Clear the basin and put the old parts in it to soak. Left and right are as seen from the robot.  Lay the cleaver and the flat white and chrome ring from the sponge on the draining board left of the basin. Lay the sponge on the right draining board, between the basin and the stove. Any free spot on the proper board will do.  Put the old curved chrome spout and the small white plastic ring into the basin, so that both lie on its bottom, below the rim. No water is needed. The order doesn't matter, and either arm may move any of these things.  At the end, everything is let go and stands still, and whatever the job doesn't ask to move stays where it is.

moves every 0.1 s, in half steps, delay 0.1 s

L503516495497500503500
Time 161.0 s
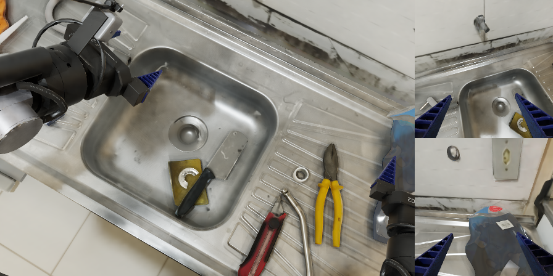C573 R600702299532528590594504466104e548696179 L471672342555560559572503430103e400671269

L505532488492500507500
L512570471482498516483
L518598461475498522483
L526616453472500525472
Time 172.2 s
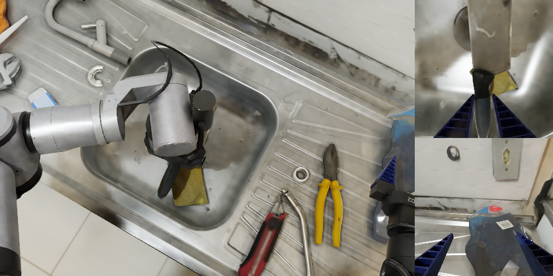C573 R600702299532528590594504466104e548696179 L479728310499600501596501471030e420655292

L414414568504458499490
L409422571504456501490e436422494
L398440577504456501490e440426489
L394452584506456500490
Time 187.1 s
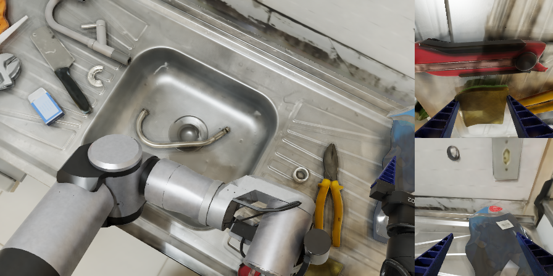C573 R600702299532528590594504466104e548696179 L543729255518598490547500588077e466666283

L500502500500500500515
Le498492507
Le500492506
hold
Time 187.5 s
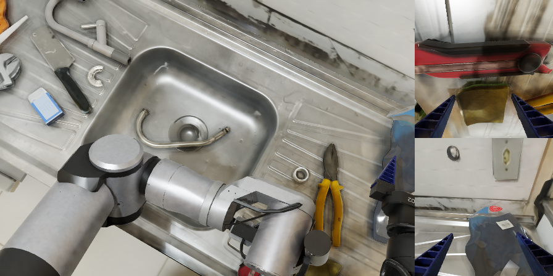C573 R600702299532528590594504466104e548696179 L543729255518598490547500588092e466666284

hold
hold
L500484500
L501468502
L504460520505512503500
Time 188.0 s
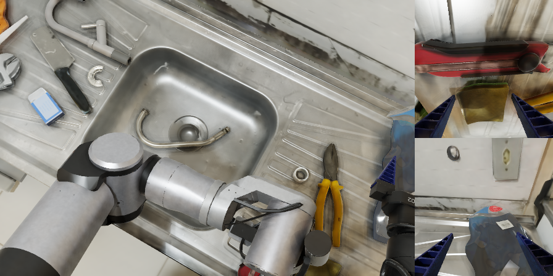C573 R600702299532528590594504466104e548696179 L542725255517598490549500587092e468663285

L506464536510526505500
L513472563519542509490
L513478580524554512490
L513484586527558513484
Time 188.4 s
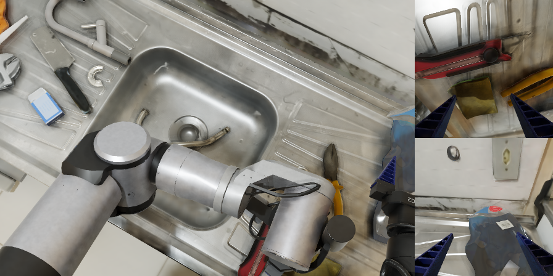C573 R600702299532528590594504466104e548696179 L544720266510599498572494569083e472655286

L514486588527558513489e537436504
L514492588527558513474e533442498
L513494592527558513479
L511498586525556513483
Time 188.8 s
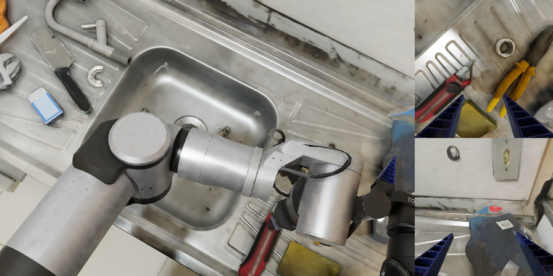C573 R600702299532528590594504466104e548696179 L546718283504599513596493528054e479645286

L513500586526556511493
L512506567522546510500
L509510550517538509500
L506512525512526505500
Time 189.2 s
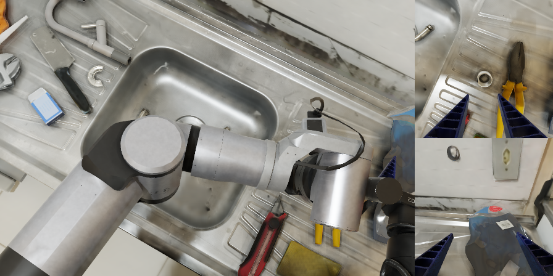C573 R600702299532528590594504466104e548696179 L549720298504596528600499490048e482642285

L502514512509516502500
L501510502504508501500
L498506501
hold
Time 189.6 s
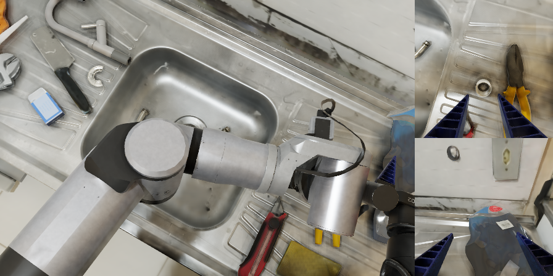C573 R600702299532528590594504466104e548696179 L549721298505595531599500485048e483642284

hold
L501512504
L502524506
L500530506
L500530506
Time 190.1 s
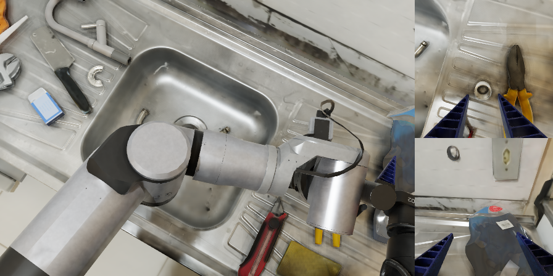C573 R600702299532528590594504466104e548696179 L550726299505595531599500485048e483644283

L499526504
L499524504
L499514502
L499506502
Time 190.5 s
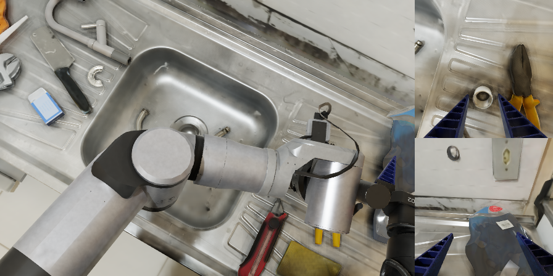C573 R600702299532528590594504466104e548696179 L549729300505595531599500485048e484646282

hold
hold
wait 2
L500500500498500501464
L500500500498500501464
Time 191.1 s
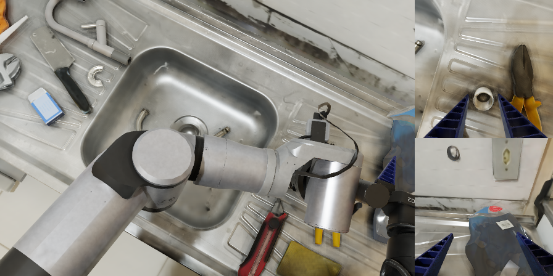C573 R600702299532528590594504466104e548696179 L549729300504595531599500485035e484646282

L502498499500500500476
L502498499500500500484
L500482500500500500484
L500468500500500500484
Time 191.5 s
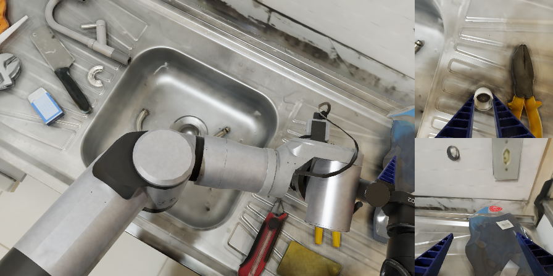C573 R600702299532528590594504466104e548696179 L549729300504595530599500485028e483645283

L482458510500504500490
L462458513500508500490
L425470529500514500490
L397484533500518500490
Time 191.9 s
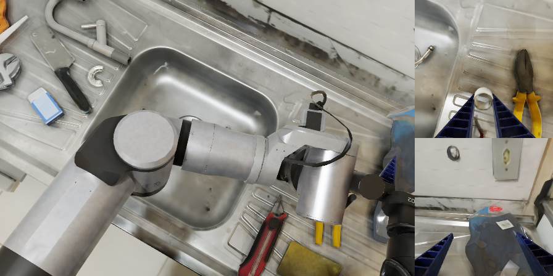C573 R600702299532528590594504466104e548696179 L542721303506595530598500479028e473642290

L382508537500520500490
L388524529498524501490
L407566524499524502490
L430598519498522501490
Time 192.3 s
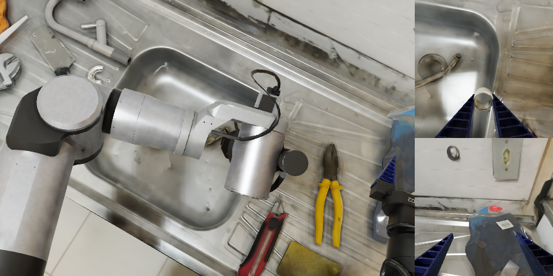C573 R600702299532528590594504466104e548696179 L520725312511595530594500465028e452643298

L444616508498520501490e447564489
L450614513499518502490e459566483
L466596504497510503490
L478574504499504502490
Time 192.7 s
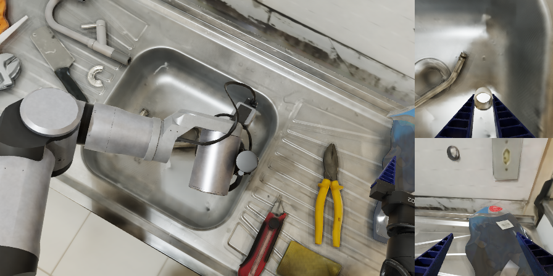C573 R600702299532528590594504466104e548696179 L511747314514595527588500453028e443652296

L490548501
L492534502
L498518501500500500517
L498508501500500500517
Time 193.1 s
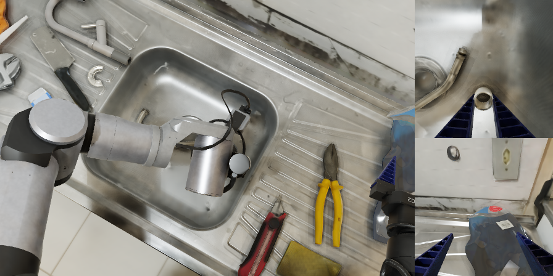C573 R600702299532528590594504466104e548696179 L510755314515595526588500452036e443657295

L496504501500500500513
L496502501
L496502501
hold
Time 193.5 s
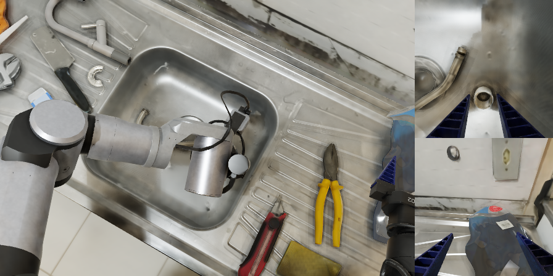C573 R600702299532528590594504466104e548696179 L510755314515595526588500452044e442656295

hold
L498486501
L498472501
L499432502
L494402502
L478386502501502498520
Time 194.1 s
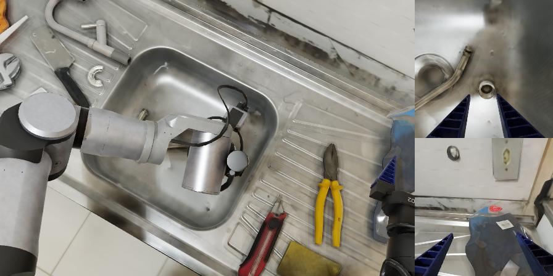C573 R600702299532528590594504466104e548696179 L507741314514596526588500452048e437649297

L462384499501502498520
L458400500502500499524e441454505
L466416498501502498514e449466498
L475446495499502498512
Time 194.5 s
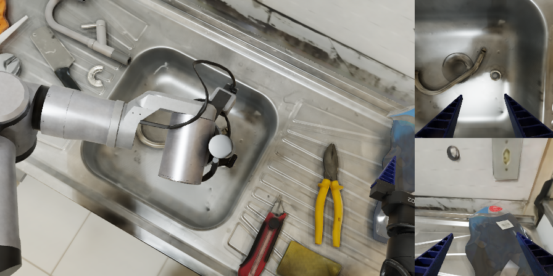C573 R600702299532528590594504466104e548696179 L499722314514595527588500452076e428640299

L483464499500500500505
L496482499
L501492502
L504498499
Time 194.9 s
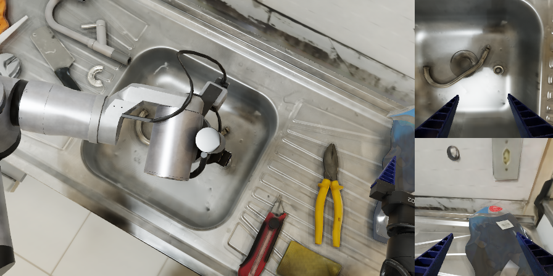C573 R600702299532528590594504466104e548696179 L497719314514595527588501452079e425637299

L504498499
L502498501
L502496501
hold
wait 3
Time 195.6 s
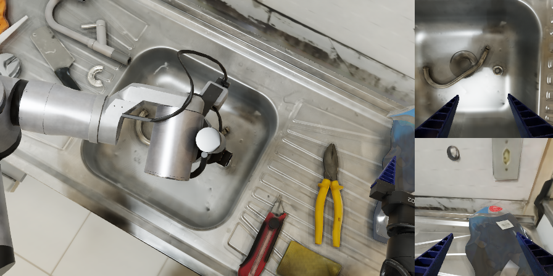C573 R600702299532528590594504466104e548696179 L497719314514595527588500452079e425637299

hold
hold
hold
hold
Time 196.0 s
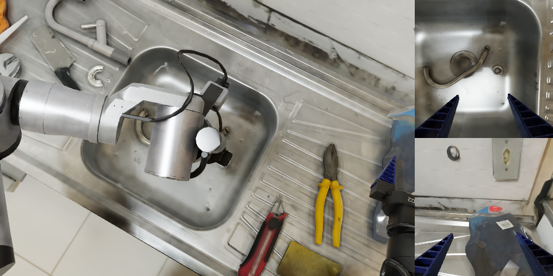C573 R600702299532528590594504466104e548696179 L497719314514595527588500452079e425637299

hold
hold
hold
hold
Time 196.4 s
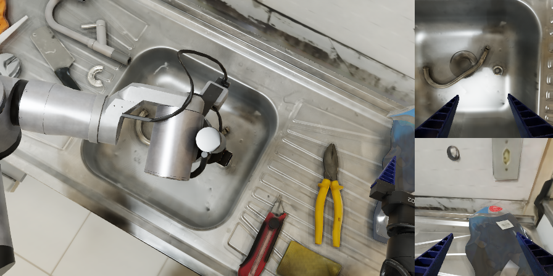C573 R600702299532528590594504466104e548696179 L497719314514595527588500452079e425637299

hold
hold
hold
hold
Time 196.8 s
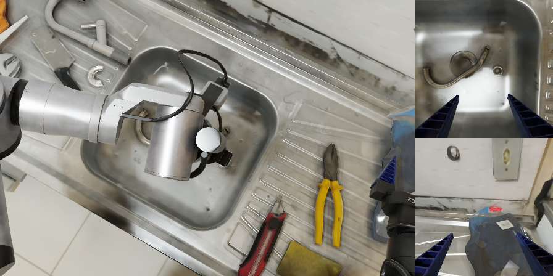C573 R600702299532528590594504466104e548696179 L497719314514595527588500452079e425637299

done
